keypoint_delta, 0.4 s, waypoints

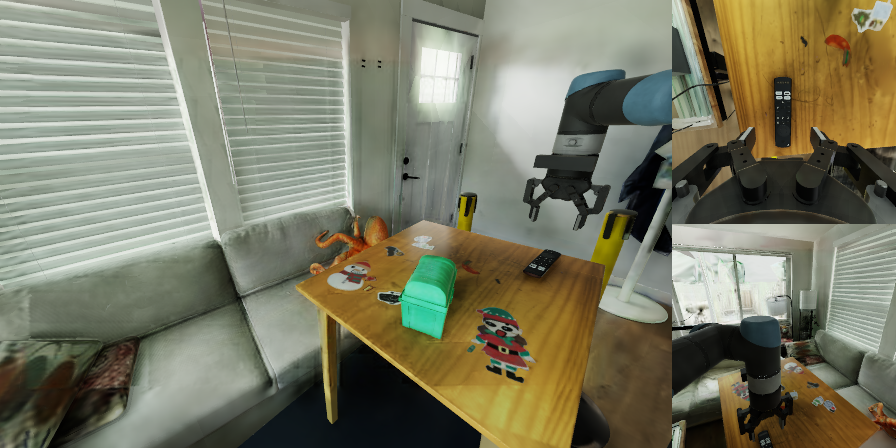R 508 231 540, 0 100 0, -59 0 81, 70. Camera 356, -2 36 93, 100 5 0

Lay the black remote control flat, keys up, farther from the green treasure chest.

R500498500498501506503500498
